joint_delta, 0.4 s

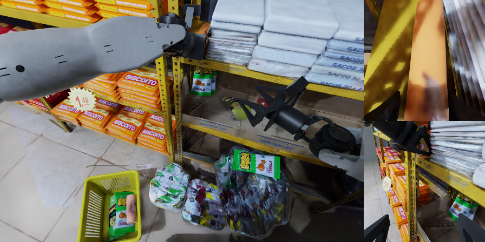R joints -69 -77 93 130 -72 13 -13, 522 -135 882, 74 67 -3, 67 -74 0, 75. L joints 91 42 -92 -104 119 24 -47, 701 22 912, 73 -30 -62, -34 -94 5, 50. Torso joints -533. Base. Camera 164 59 1241, 60 0 -80, 0 -100 0

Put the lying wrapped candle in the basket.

R500500500500500500500501 L493496512506497507497469 B500500500
